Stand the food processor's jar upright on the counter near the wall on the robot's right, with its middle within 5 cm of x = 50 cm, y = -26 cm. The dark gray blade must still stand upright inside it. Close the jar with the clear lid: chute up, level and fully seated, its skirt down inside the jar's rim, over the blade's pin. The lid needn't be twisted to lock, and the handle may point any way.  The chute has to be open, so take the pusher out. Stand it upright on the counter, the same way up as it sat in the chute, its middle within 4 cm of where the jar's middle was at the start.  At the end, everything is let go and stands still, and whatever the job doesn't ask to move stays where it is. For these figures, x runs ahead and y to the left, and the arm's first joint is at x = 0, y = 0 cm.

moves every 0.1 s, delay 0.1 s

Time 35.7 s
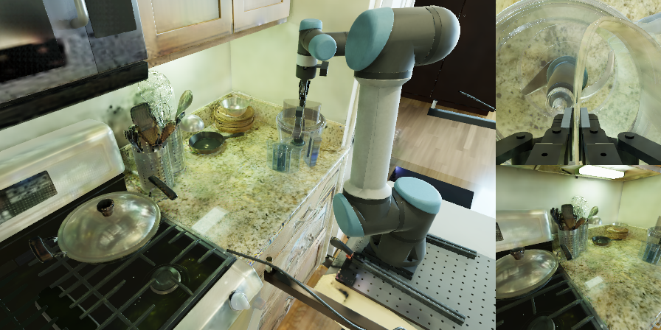C536 R553631535500600500472500404004

R499503499
R499501499
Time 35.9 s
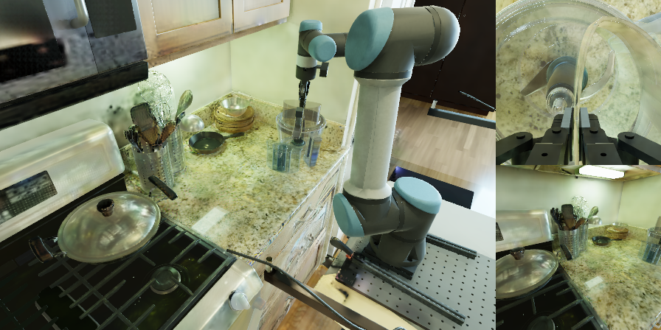C536 R553632535500600500472500404004

R499501498
R499501498
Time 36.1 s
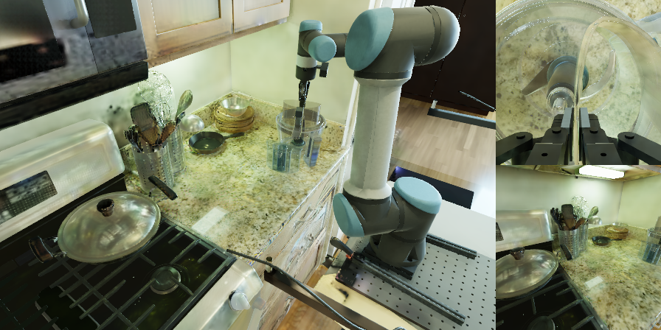C536 R552632535500600500472500404004

R499501498
R499501498
R499501498
R499501498
R499501498
R500501498
R500501498
R500501498500500500530
R500501498500500500530
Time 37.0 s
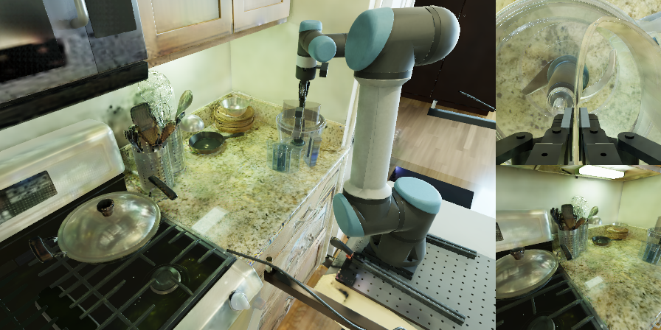C536 R552632535500600500472500404004

R500501498499500500530
R500501498499500500530
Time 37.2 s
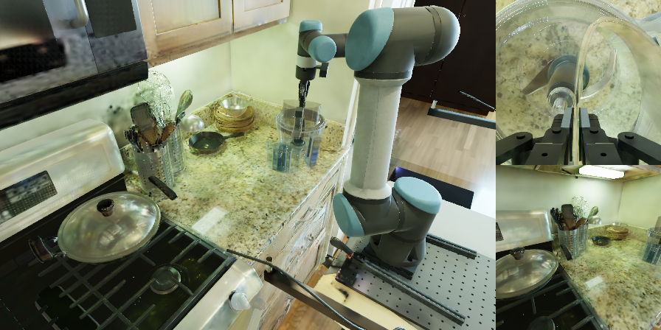C536 R552632535500600500472500404014

R499501498499500500520
R500500499499500500506
